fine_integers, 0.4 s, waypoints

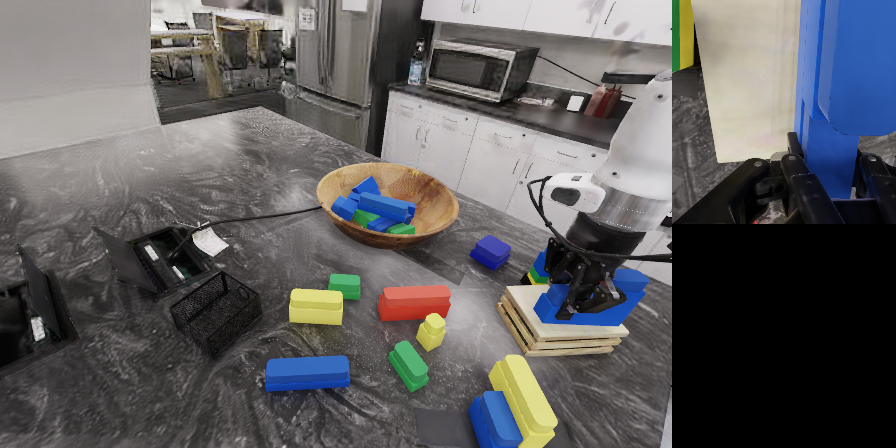R 266 81 105, -1 3 -100, -56 83 3, 32. Camera 386 580 496, 43 -69 -58, -83 -56 5
26556,8090,10537,9216,-29974,-513,3201

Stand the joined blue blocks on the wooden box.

26538,6882,9906,10569,-29607,-26,3
